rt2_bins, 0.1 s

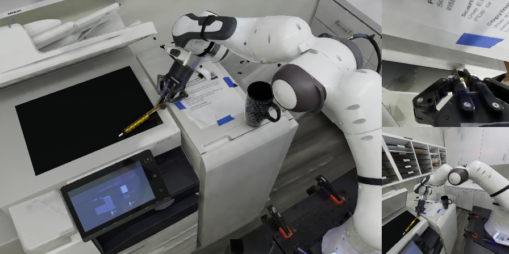R 694 215 16, -13 67 -73, -97 -22 -4, 17. Camera -8 529 955, 49 -30 -82, -53 -85 0

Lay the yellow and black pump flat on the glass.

0 128 128 127 128 128 128 254
